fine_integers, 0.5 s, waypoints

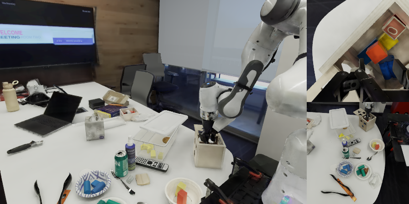R 419 -246 113, -3 -22 -97, 7 97 -22, 49. Camera -38 571 649, 71 -62 -33, -65 -76 2
41946,-24643,11302,-1149,-30982,3482,4917

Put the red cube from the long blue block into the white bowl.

41435,-25127,6807,-1075,-31005,3590,4927
